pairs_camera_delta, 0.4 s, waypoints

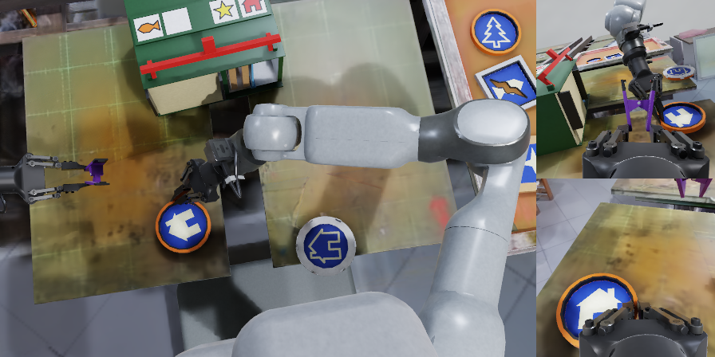R -193 49 1151, -65 44 62, -39 -89 23, 9. L -338 -5 1056, 91 -5 40, 9 99 -7, 30. Camera 1153, 0 -24 -97

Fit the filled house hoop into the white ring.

R: position x=+51 y=-11 z=-35 rotation rx=+2.7 ry=+1.2 rz=-9.5 grip=-9 | L: position x=+0 y=+0 z=+0 rotation rx=+0.0 ry=+0.1 rz=+0.0 grip=-30
